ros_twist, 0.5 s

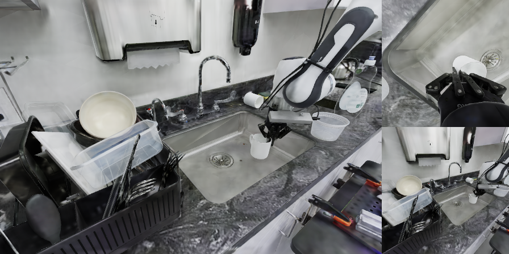R 444 49 100, 1 3 -100, 65 76 3, 6. Camera 103 664 538, 74 -46 -49, -55 -84 -3

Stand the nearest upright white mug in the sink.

twist: {linear: {x: 0.000, y: -0.001, z: -0.035}, angular: {x: 0.00, y: 0.00, z: 0.00}}
gripper: {position: 0.000}
